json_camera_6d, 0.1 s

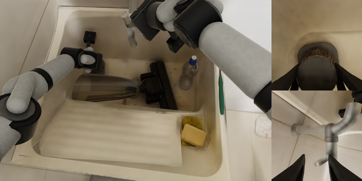R 11 -204 542, -41 -37 83, -67 74 1, 36. L -181 -123 877, 3 -9 100, 99 12 -2, 50. Camera 811, -6 -41 -91
{"right": {"position": [0.011, -0.204, 0.542], "rotation": [0.620, 0.555, 0.554, -0.670, 0.743, 0.006], "gripper": 0.036}, "left": {"position": [-0.181, -0.123, 0.877], "rotation": [0.121, -0.988, -0.095, 0.992, 0.123, -0.017], "gripper": 0.050}}

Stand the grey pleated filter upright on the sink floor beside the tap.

{"right": {"position": [0.011, -0.204, 0.542], "rotation": [0.621, 0.555, 0.554, -0.670, 0.743, 0.007], "gripper": 0.037}, "left": {"position": [-0.161, -0.134, 0.860], "rotation": [0.158, -0.982, -0.104, 0.986, 0.162, -0.040], "gripper": 0.044}}
